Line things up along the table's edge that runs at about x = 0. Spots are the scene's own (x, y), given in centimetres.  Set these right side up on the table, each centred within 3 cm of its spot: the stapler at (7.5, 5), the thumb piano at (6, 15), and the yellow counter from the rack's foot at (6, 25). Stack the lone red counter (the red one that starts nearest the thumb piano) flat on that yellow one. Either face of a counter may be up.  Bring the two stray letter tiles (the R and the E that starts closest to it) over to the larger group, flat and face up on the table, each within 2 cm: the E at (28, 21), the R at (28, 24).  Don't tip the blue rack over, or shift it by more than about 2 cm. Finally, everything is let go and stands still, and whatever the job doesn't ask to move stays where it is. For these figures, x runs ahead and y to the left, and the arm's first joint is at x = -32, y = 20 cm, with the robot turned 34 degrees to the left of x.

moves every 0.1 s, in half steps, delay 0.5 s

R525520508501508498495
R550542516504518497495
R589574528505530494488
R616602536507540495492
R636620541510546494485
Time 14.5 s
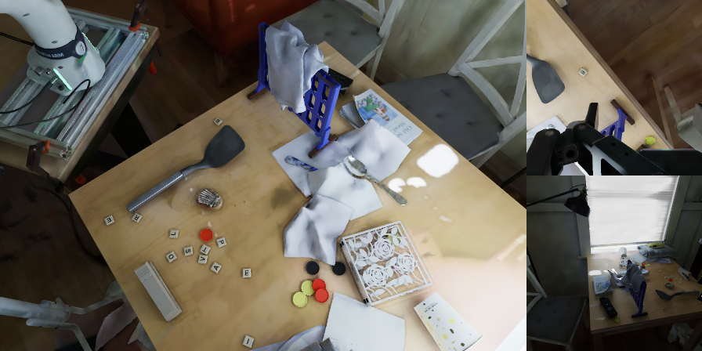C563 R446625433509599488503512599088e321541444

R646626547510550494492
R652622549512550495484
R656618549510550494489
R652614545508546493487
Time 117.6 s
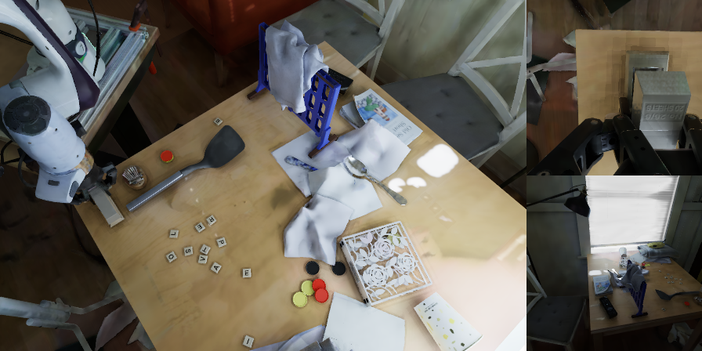C563 R396701337491600501578506562037e375540392

R495504506
R497502507
R497500507
R497500507
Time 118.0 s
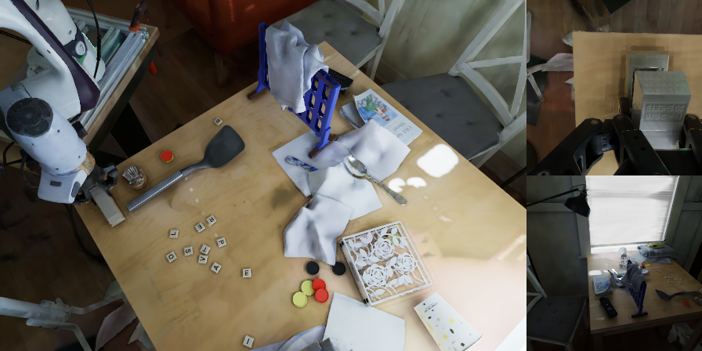C563 R396702337491600501578506562037e375541391

R495498506
R497498507
R497498507
R498498508
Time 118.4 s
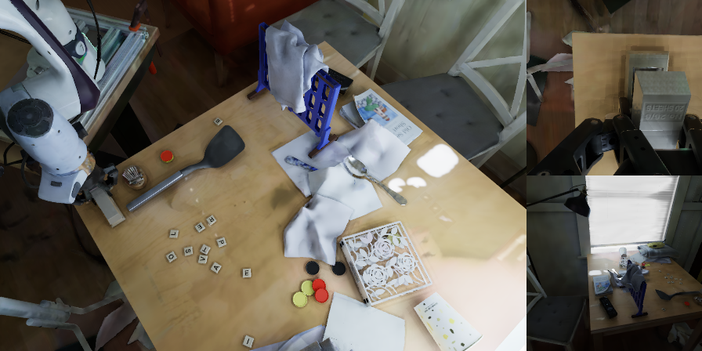C563 R396703337491600501578506562037e376541390

R497498505
R498496504
R499496502
R498496504
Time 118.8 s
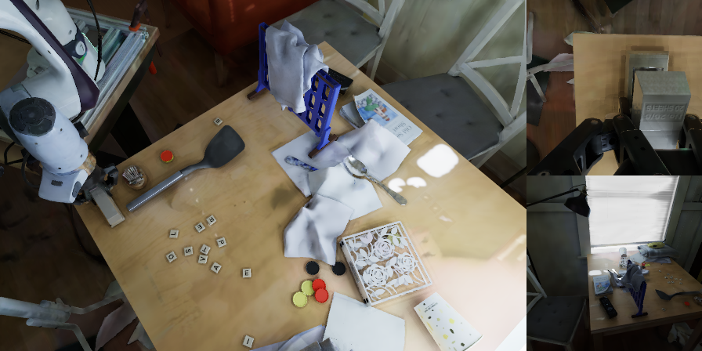C563 R396703337490600500578507562037e376541390

R498496504
R498496504
R499496502
hold
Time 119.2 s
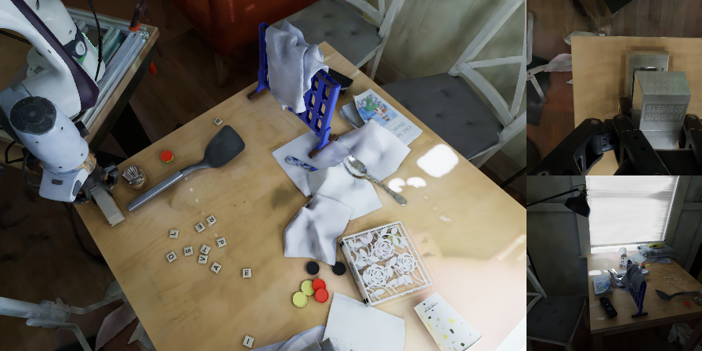C563 R396703338490600500578508561037e376541391

hold
hold
hold
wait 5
R499502502
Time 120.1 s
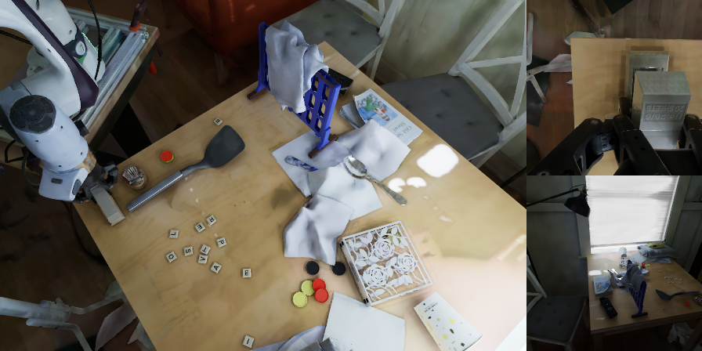C563 R396703338490600500578508561037e376541391

R499504502
R499506502
R500506500
R500506500501500498521
R498506499501500498521
R498506499501500498521
R498506499501500498514
R497508501501500498506
R499508502
R499508502
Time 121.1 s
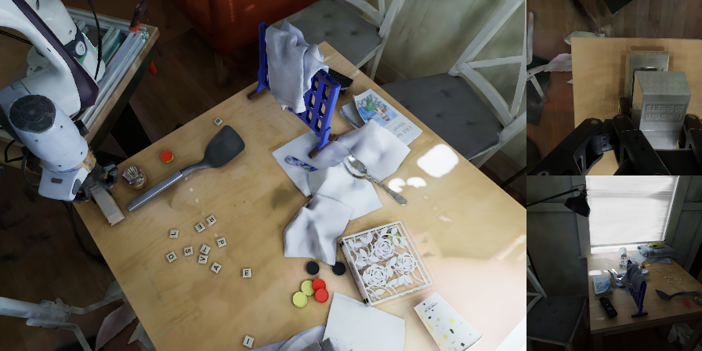C563 R396703338490600500578508562040e376541391

R502508501
R502506501
R504506502
R504506500
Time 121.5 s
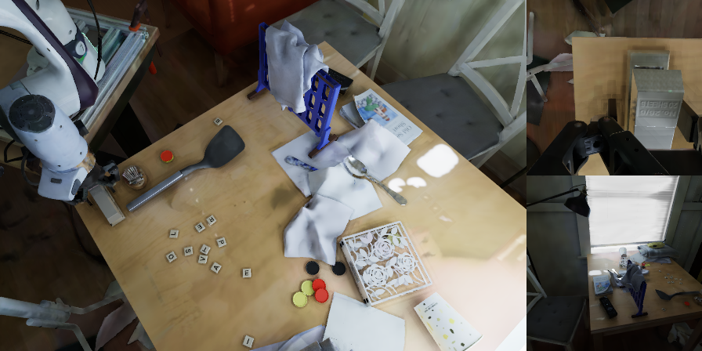C563 R396703338490600500579508561057e376541391

R504506500
R504504500
R503500499
R504474497499500502500
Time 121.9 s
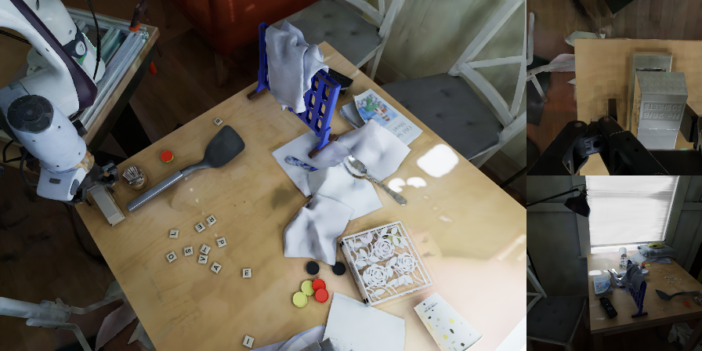C563 R395703338490600500578508562057e375541391

R504450495498498504500
R503418495497496507500
R499392497496494509500
R508376511496494509500
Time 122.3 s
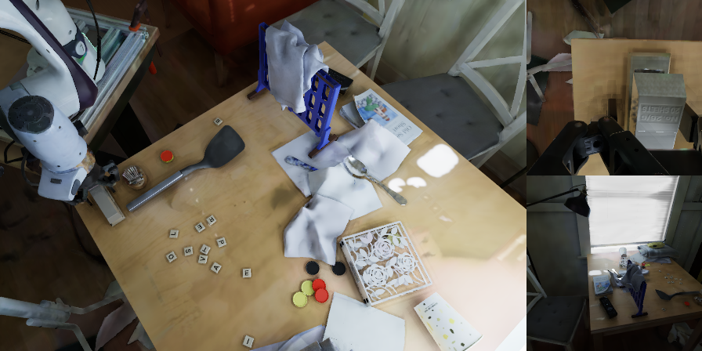C563 R396703338491600500578507562057e375541391

R519372525495492506500
R539380548496492503500
R555388565497490501500
R563400573498490499500
